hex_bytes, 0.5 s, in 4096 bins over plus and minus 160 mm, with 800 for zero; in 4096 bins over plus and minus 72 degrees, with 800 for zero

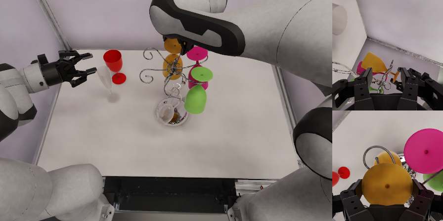R 27 569 588, -4 99 12, 72 11 -68, 72. L -277 623 554, 88 11 46, -6 -94 35, 47. Camera 947, 0 87 50, 100 1 0

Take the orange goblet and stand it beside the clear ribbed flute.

7E86098368008008009DA7FF8028048007FD7FE73F
